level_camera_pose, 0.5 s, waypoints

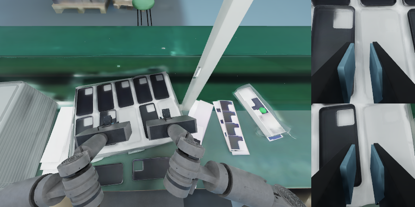R 37 494 194, -12 84 53, 98 3 17, 15. L -164 500 170, -4 84 55, 98 -7 18, 15. Camera 625, 0 87 48, 100 -1 0
R509624298488584553598503517015 L459625293496584555598493518015

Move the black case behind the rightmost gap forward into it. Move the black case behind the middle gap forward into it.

R501626336478549585597500525015 L453629326492564576597486522015
